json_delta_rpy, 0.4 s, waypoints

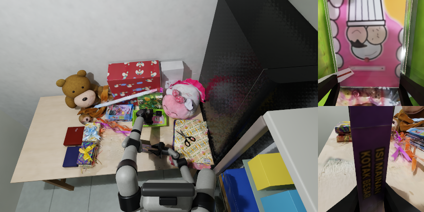R 352 108 67, 18 98 -5, 98 -18 0, 27. L 604 110 32, 8 -21 -97, -100 -1 -8, 72. Camera -100 12 1296, 55 2 -83, 0 -100 -3

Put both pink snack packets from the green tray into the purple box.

{"right": {"position": {"x": 0.0, "y": -0.1, "z": 0.0}, "rotation": {"roll": 0.0, "pitch": 0.0, "yaw": -0.1}, "grip": 0.27}, "left": {"position": {"x": -6.1, "y": 9.4, "z": 88.6}, "rotation": {"roll": -0.3, "pitch": 5.2, "yaw": -0.4}, "grip": 0.76}}
